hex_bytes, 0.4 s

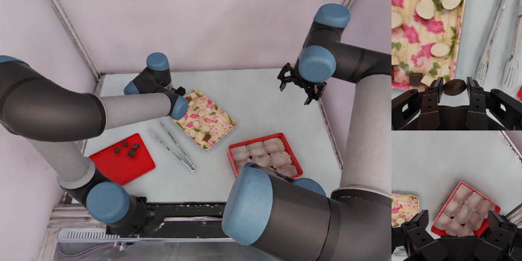R 310 648 516, -1 100 -3, 72 -1 -69, 85. L -161 870 629, -1 100 -1, -63 -1 -77, 34. Camera 960, -4 86 51, 100 4 0

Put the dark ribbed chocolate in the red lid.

8008008008008008000006EDDAC8048148075D9FE9
